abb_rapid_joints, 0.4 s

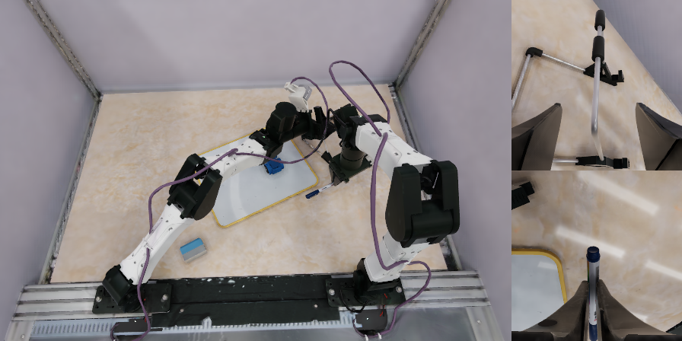R joints 5 98 70 -60 10 71, 300 -271 77, 6 -16 -99, -90 -43 2, 9. L joints -45 157 131 17 13 -35, 482 -253 108, 52 -84 -15, -63 -50 59, 68. Camera -115 -33 874, 50 0 -87, -3 -100 -2
T_ROB_R: MoveAbsJ [5.5,98.1,70.1,-59.5,10.5,70.7], vmax, fine, tool0;
T_ROB_R: g_MoveTo 8.9;
T_ROB_L: MoveAbsJ [-44.7,156.9,130.7,16.9,13.1,-34.6], vmax, fine, tool0;
T_ROB_L: g_MoveTo 67.7;

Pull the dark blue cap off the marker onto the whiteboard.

T_ROB_R: g_MoveTo 0.0;
T_ROB_L: MoveAbsJ [-43.9,143.1,110.1,27.4,14.0,-34.4], vmax, fine, tool0;
T_ROB_L: g_MoveTo 67.9;
